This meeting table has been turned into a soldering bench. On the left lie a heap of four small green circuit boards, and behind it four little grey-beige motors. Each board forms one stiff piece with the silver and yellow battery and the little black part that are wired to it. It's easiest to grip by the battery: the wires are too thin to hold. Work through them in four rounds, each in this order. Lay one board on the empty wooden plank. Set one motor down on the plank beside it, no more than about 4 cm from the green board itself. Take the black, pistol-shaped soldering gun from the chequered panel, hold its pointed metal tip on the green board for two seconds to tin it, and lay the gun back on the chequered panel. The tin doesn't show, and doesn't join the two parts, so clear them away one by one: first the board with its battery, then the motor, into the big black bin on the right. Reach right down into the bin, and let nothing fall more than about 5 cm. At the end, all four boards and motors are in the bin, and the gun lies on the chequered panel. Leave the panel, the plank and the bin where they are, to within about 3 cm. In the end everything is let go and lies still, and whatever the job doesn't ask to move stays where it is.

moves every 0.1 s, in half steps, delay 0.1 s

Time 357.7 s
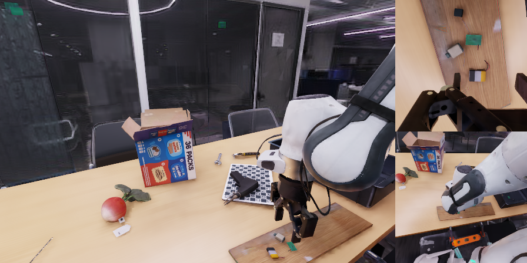C519 R559607351499600500518500402071e612455296

R453530496499504498481
R448544495499504498483
R446556496499504498493
R460564499
R474564501
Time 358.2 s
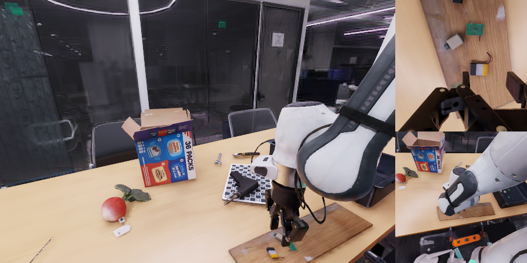C519 R554612350499600500517501401051e607456300

R482554503
R485546503
R485538503
R488532504
R488528504
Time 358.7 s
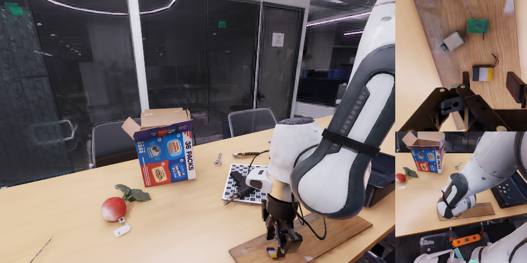C519 R553620350499600500517500401051e599460308

R491526504
R491522504
R491520504
R491520504
R491516504
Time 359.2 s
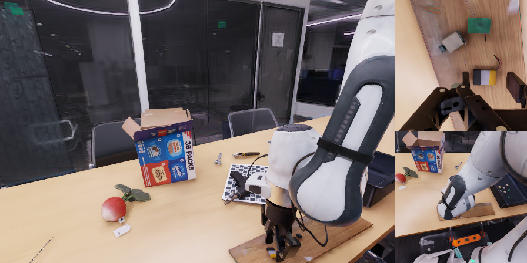C519 R552624350499600500517500401051e596462312

R492512503
R492510503
R492506503
R492506503
R492504503
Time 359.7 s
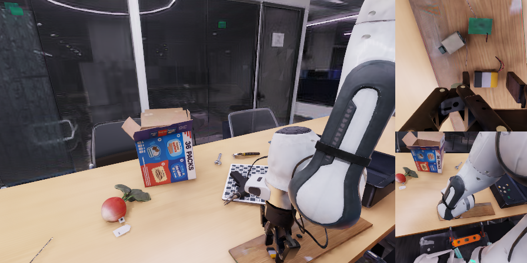C519 R552624350499600500517500401051e595462313

R494504502
R496504501
hold
hold
hold
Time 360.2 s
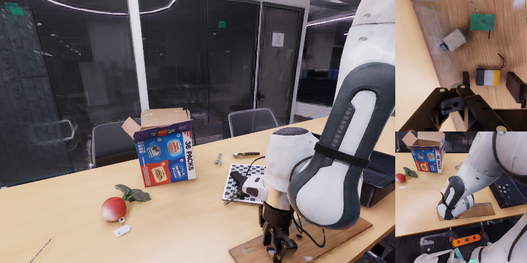C519 R551625350500600500516500401051e594463314

hold
hold
hold
R502498499500500500460
R502498499500500500460
R502498499500500500460
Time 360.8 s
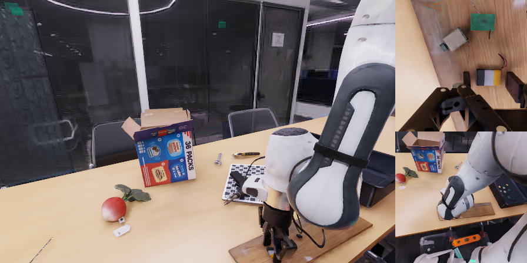C519 R551625350500600500516500401045e594463314

R502498499500500500460
R502498499500500500469
R502498499500500500470
R502498499500500500470
R502498499500500500470
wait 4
R503470500
R503444500
R523416526500500497490
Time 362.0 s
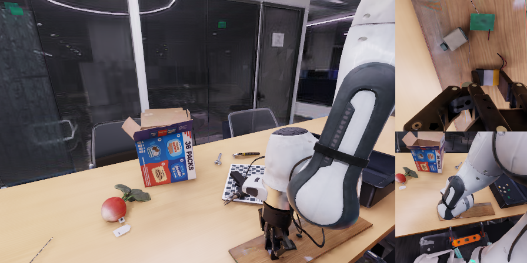C519 R551624350500600500516500401030e595462313

R542396549501500494490
R557406567503500493490
R565422579503498493490
R566442580503496493490
R565460582501496494490
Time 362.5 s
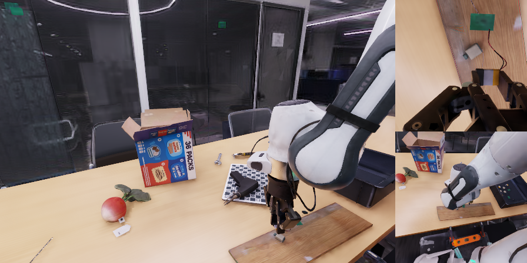C519 R558610359503600501514501401030e606457304

R562472581501496494490
R560476582501496494490
R560478585500496493490
R561480587500494493490
R559480588501494492490
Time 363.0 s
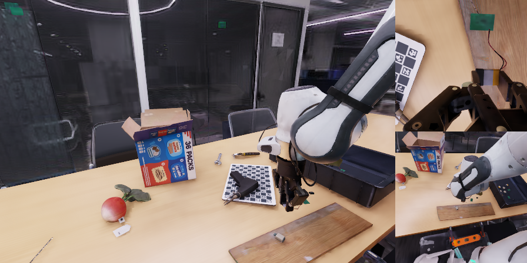C519 R569604373506600503514502401030e611456303

R559484588501494492490
R559486588501496492490
R559490588499496491490
R560494592499496491490
R561496594499496491490
